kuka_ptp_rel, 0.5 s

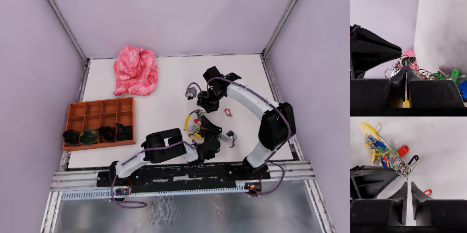R joints 27 97 78 -58 -17 -50, 289 -130 114, 6 36 -93, 98 -18 0, 9. L joints -78 135 67 64 -67 83, 258 -116 89, 98 -20 -2, -4 -7 -100, 2. Camera -177 47 947, 47 -2 -89, -5 -100 0

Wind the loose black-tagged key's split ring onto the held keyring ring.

R: PTP_REL {A1 -0.17, A2 0.28, A3 0.27, A4 -0.15, A5 -0.15, A6 0.14}
R: GRIP(8.6)
L: GRIP(0.0)
